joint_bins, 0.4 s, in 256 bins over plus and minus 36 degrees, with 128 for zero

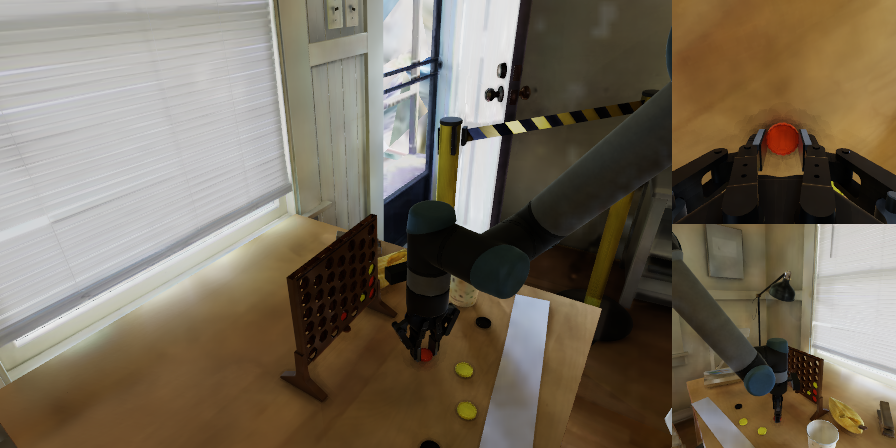R joints -205 -57 112 -145 -90 16, 560 -109 28, -1 0 -100, -65 -76 0, 28. Camera 402 486 633, 43 -77 -47, -88 -46 -6

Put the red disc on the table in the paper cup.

127 127 127 130 128 127 0
